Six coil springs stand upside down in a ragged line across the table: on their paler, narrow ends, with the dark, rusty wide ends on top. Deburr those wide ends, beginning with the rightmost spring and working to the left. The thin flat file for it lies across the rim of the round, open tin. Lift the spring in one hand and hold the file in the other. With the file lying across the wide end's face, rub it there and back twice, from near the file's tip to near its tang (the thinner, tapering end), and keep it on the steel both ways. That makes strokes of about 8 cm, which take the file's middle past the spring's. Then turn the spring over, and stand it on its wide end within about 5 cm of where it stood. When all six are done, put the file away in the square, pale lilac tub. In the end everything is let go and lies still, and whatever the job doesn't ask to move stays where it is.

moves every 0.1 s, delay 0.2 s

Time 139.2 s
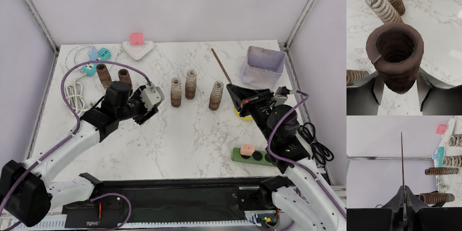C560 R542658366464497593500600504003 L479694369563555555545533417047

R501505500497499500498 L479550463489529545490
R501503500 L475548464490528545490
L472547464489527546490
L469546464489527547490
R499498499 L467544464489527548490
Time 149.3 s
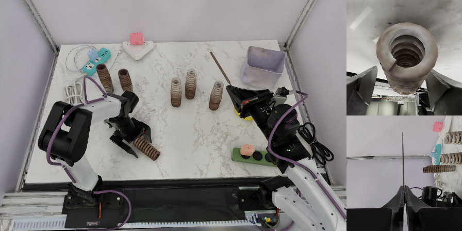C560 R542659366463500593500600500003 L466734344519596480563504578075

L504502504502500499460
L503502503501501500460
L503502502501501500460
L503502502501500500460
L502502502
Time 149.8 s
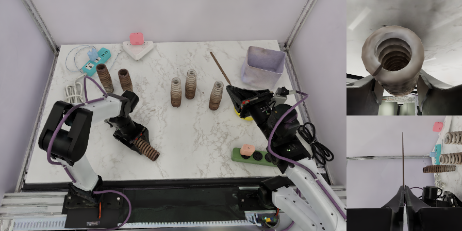C560 R542659366463500593500600500003 L467734345520596481563502578046

L502502502
L503492502501501499490
L504483502501501498490
L506462503502501498490
L507440505503501497490
L508430516510504499490
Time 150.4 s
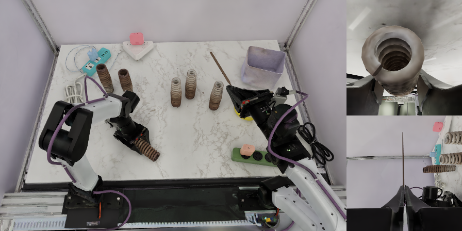C560 R542659366463500593500600500003 L467734344519596481563503578046

L507429525516506502490
L504444535524510508490
L500459544529513514490
L499468554536515517490
L499469565541517518490
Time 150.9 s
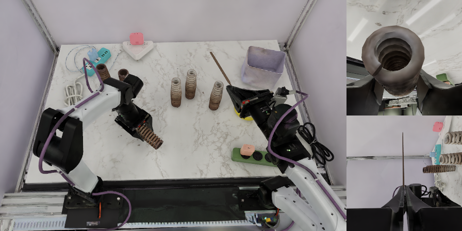C560 R542659366463500593500600500003 L471716353517598494568493573046

L500468573545517518490
L503464581549517518490
L505460586551517517490
L507455589553516517490
L507450591554516516490
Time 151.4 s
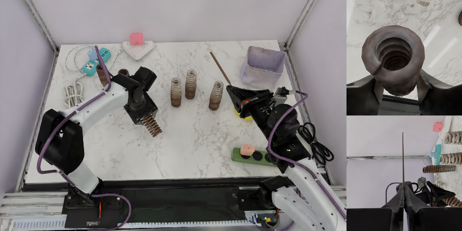C560 R542659366463500593500600500003 L472711369499596530584485552046

L506448591555515517490
L502449588554513517490
L500445588555512517490
L497441589554510515490
L495435590554508513490
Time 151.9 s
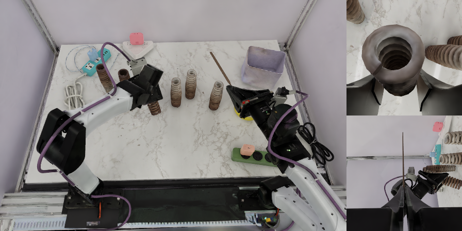C560 R542659366463500593500600500003 L475706392496571571597484521046

L493434589548505509490
L492435585543502506490
L494441578535500502490
L499443574529500498490
L503443565527500495490
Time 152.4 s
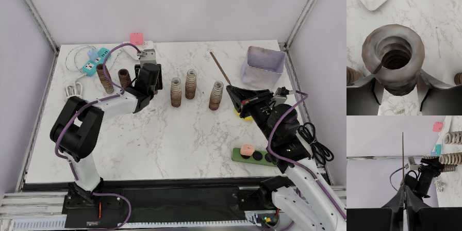C560 R542659366463500593500600500003 L474707416499543590600499502046

L503444556525499493490
L501452541523499493490
L501459533521499493490
L500463527521498493490
L499466526521498493490
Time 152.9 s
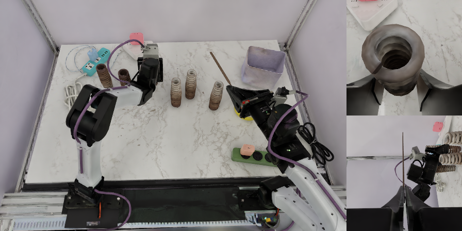C560 R542659366463500593500600500003 L475712429500537593600502500046

L497468523519497493490
L496472519517497495490
L494471516515497495490
L493475514512498497490
L492481511509498498490
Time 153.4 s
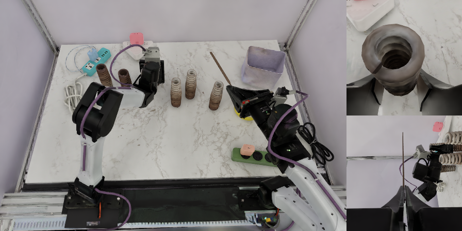C560 R542659366463500593500600500003 L476716432501533594600500499046

L491487509506498499490
L490494507504498500490
L490501505501498502490
L489501505501498502490
L489500505502498501490
L489500505502498501523
L489500505502498501523
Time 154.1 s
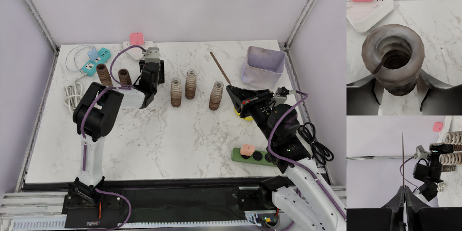C560 R542659366463500593500600500003 L476716432501532595600500499046

L489500505501498502522
L489497506502498501500
L491493506503498501500
L495492505503499500500
L500492503503499500500
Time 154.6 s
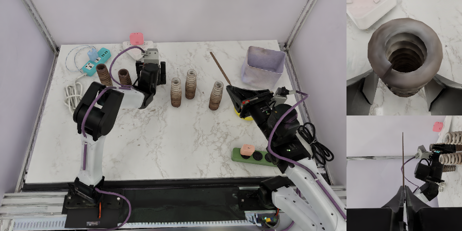C560 R542659366463500593500600500003 L474718432500533594600501500068

L501490495
L501489487
L501484466
L501475449
L499462437504499499500
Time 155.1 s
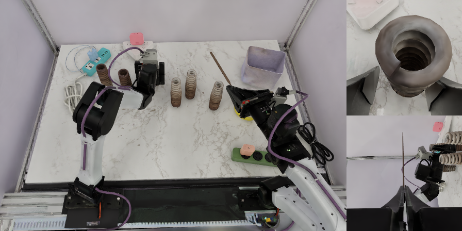C560 R542659366463500593500600500003 L473719431500533594600502500068

L500453435506499497500
L490457436506499496508
L480465437506500496508
L466474438505502497506
L458478439505504497500
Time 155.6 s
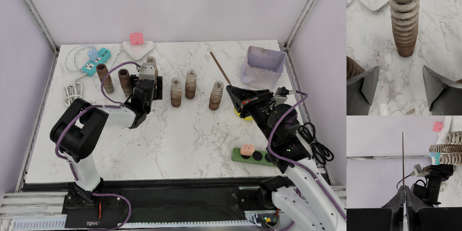C560 R542659366463500593500600500003 L471710407502532595600503497072

L454478442506506497500
L452479444506508498500
L458486451504509499500
L465495456501511501500
L480508478497511503500
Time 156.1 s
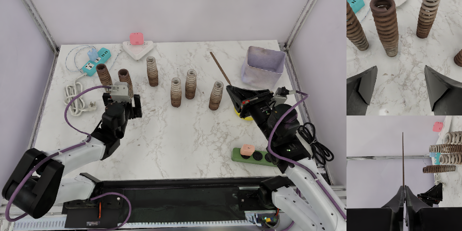C560 R542659366463500593500600500003 L452700383505522597600499495076

L491520495493511504500
L506527520492510503500
L514528535492508502500
L517512540499507500500
L516489541506505498500
